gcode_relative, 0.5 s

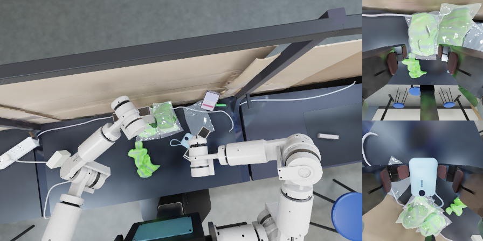R 353 -196 101, -7 -5 -100, -71 71 1, 56. L 495 57 146, -13 -1 -99, 0 -100 1, 101. Camera 398 -116 1446, 7 -2 -100, -17 -99 0

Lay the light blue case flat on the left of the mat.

T1 G91 G1 X9.3 Y64.1 Z36.3 A2.0 B-3.9 C11.1 S30.2
T2 G91 G1 X0.0 Y0.0 Z0.0 A0.0 B0.0 C0.0 S100.8
